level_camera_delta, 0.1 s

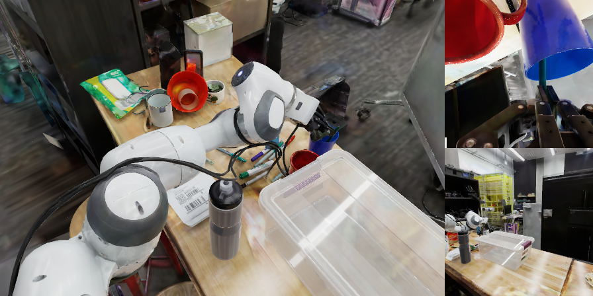R 301 647 669, 75 65 12, 2 -20 98, 6. Camera 772, 0 73 68, 100 0 0

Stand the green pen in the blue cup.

R500499500500500500524
